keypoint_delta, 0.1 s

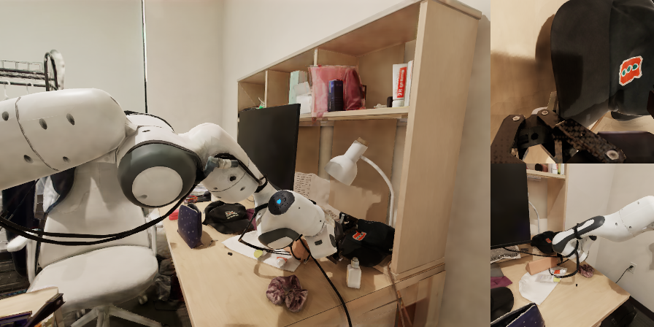R 343 353 704, 74 52 41, 47 -85 23, 87. Camera 418, 0 14 99, 100 -2 0

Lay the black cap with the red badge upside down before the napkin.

R500479500505499502499487509
